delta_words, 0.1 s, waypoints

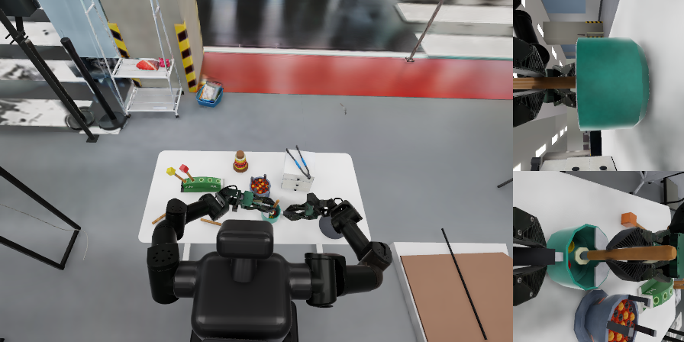R 186 1286 589, -81 58 12, 16 1 99, 20. L 118 1219 597, 97 16 -15, 16 0 99, 14. Camera 1339, 2 83 55, 100 -2 0

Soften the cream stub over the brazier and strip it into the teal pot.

R right 0 tipaway 0 close 20 L left 20 down 1 away 5 tipleft 1 close 14
